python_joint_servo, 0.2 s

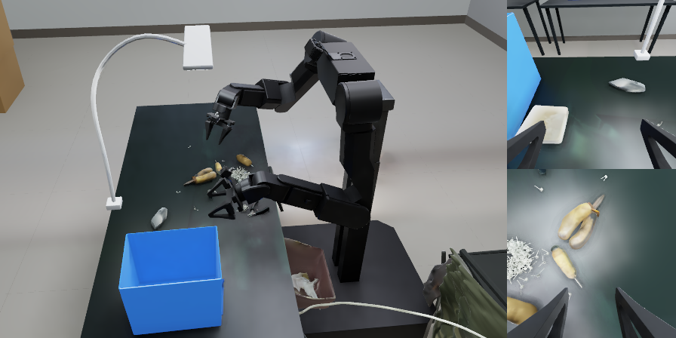R joints -22 35 22 -102 -40 41 77, 417 -196 119, 37 31 -88, 88 -41 23, 49. L joints -2 -5 1 114 5 1 -44, 439 227 138, 93 0 -38, 0 -100 0, 99. Camera 432 1384 1056, -9 -82 -56, -99 11 0
right.servo_j([-0.387, 0.610, 0.378, -1.785, -0.700, 0.711, 1.346])
right.gripper.move(0.049)
left.servo_j([-0.040, -0.088, 0.016, 1.982, 0.086, 0.025, -0.759])
left.gripper.move(0.099)

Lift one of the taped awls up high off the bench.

right.servo_j([-0.515, 0.660, 0.536, -1.715, -0.791, 0.794, 1.400])
left.servo_j([-0.042, -0.092, 0.020, 1.977, 0.091, 0.023, -0.752])
